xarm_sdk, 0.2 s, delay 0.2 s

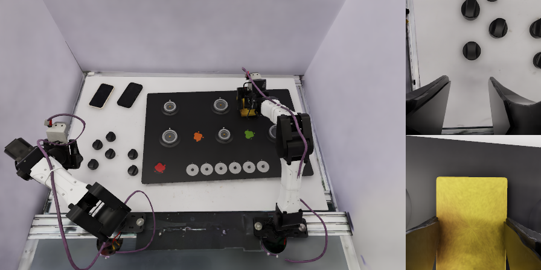R 561 -211 49, 72 12 -68, 16 -99 0, 70. L 192 462 172, 71 -1 -71, 1 -100 2, 46. Camera -166 5 992, 50 -1 -87, 3 -100 2
right.set_servo_cartesian([560.7, -211.4, 49.1, 180.0, -47.0, 9.5])
right.set_gripper_position(691)
left.set_servo_cartesian([191.9, 462.4, 171.8, 178.5, -45.0, 1.4])
left.set_gripper_position(452)

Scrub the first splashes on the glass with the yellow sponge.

right.set_servo_cartesian([606.2, -203.2, 42.1, 180.1, -46.0, 9.4])
right.set_gripper_position(298)
left.set_servo_cartesian([191.8, 462.1, 171.6, 178.5, -45.0, 1.4])
left.set_gripper_position(457)
